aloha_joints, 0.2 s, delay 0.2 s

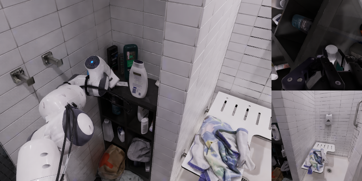R joints 21 66 -37 -58 31 152 83, 920 -31 146, 59 -18 -79, 80 2 60, 27. Camera -93 -169 915, 78 1 -63, 1 -100 0
[0.361, 1.149, -0.649, -1.011, 0.540, 2.661, 1.441, 0.30]

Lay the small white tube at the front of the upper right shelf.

[0.363, 1.157, -0.656, -1.001, 0.535, 2.658, 1.447, 0.00]
